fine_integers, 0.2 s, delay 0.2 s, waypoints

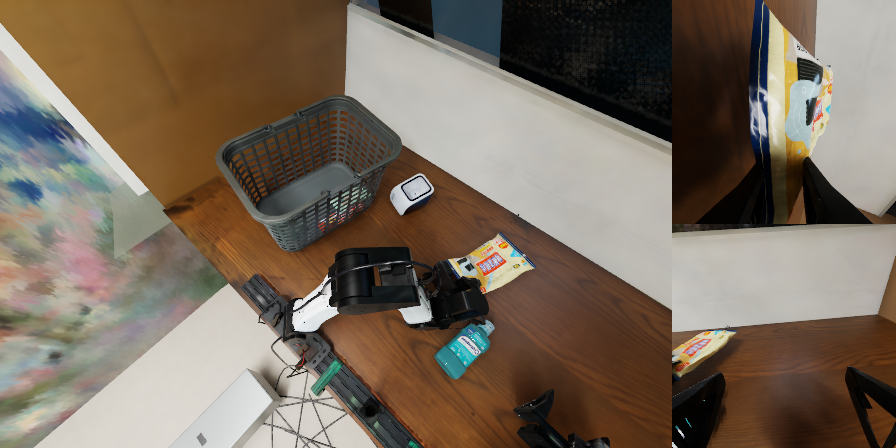R 242 -268 181, 99 -7 -8, -7 -100 -2, 97. L 406 -17 68, 89 -14 -43, 42 -11 90, 26. Camera -44 64 819, 38 36 -85, 69 -72 0
24160,-26808,18112,22771,-966,21105,9660,40589,-1748,6770,16544,13547,8995,2609

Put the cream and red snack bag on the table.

24156,-26809,18154,22760,-972,21120,9660,39510,-110,3920,16951,14104,9677,5573
